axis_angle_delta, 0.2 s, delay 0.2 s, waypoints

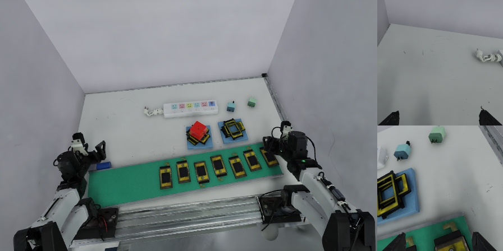R 266 -389 113, 78 9 -62, -11 -96 -27, 68. L 288 407 137, 93 -9 -35, -3 -98 19, 83. Camera -180 -6 967, 55 -1 -84, -6 -100 -3

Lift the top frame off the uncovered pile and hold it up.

right position: 2.4 2.9 1.7; rotation: -0.39 0.78 0.49 15.2; gripper: 6.7
left position: 0.2 -6.0 1.9; rotation: -0.74 0.42 -0.53 17.2; gripper: 8.2
